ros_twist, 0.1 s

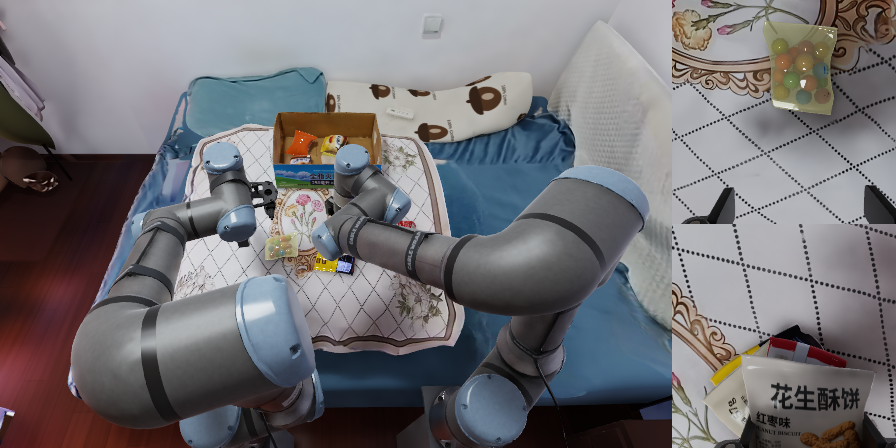R 483 -8 75, 4 3 -100, -68 -73 -5, 66. L 460 267 127, 9 7 -99, -98 -17 -10, 87. Camera -102 20 988, 56 0 -83, -2 -100 -1

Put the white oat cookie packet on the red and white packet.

right_twist: {linear: {x: -0.003, y: -0.008, z: 0.003}, angular: {x: 0.00, y: 0.00, z: 0.00}}
right_gripper: {position: 0.065}
left_twist: {linear: {x: 0.000, y: 0.000, z: 0.000}, angular: {x: 0.00, y: 0.00, z: 0.00}}
left_gripper: {position: 0.087}
